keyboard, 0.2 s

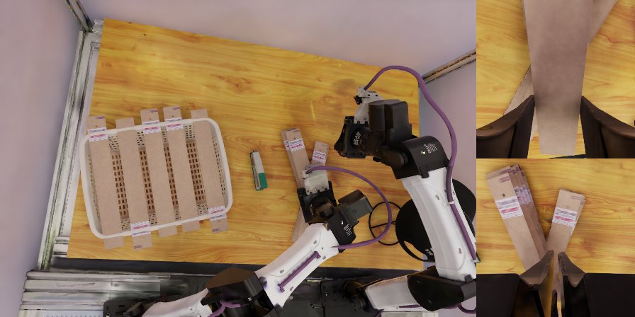R 410 665 137, 1 92 39, 100 -1 2, 4. L 384 773 -29, 21 92 33, 92 -30 26, 43. Camera 827, 19 97 14, 98 -19 0

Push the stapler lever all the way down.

L> f2 x43
